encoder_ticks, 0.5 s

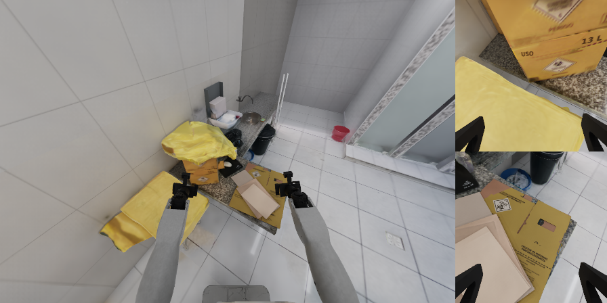R joints 5 -9 1 98 0 -41 0, 607 -281 303, 80 -7 -60, 2 -99 15, 89. L joints -5 10 1 -98 -1 40 0, 603 306 298, 79 11 -60, 0 -98 -18, 89. Torso joints -65. Base. Camera 155 60 1020, 72 0 -70, 0 -100 0
2100,1946,2058,3165,2045,1585,2044,89,1988,2159,2055,936,2039,2502,2048,89,-65,0,0,2048

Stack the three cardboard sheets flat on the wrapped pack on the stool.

2100,1946,2058,3165,2045,1585,2044,89,1988,2159,2055,936,2039,2502,2048,89,-65,19,-16,2057
